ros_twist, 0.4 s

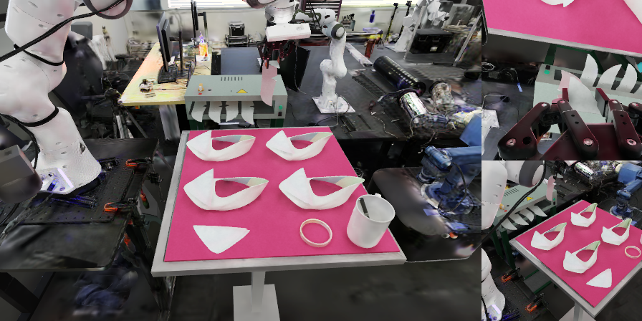R 684 302 295, 0 25 -97, -99 -16 -4, 42. Camera 531 -680 632, 2 78 -63, 100 -4 0

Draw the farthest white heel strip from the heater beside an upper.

twist: {linear: {x: 0.000, y: 0.000, z: 0.000}, angular: {x: 0.00, y: 0.00, z: 0.00}}
gripper: {position: 0.002}
